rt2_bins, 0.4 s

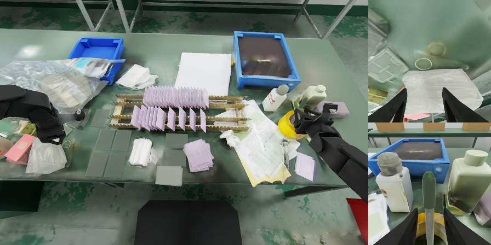R 574 -436 84, 96 0 -28, 0 -100 0, 36. L 468 489 70, -14 26 -96, -86 -51 -1, 47. Base. Camera 217 24 618, 50 0 -87, 0 -100 0

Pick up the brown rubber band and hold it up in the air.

0 122 133 131 128 127 128 164 128 128 128 128 128 128 133 128 128 128
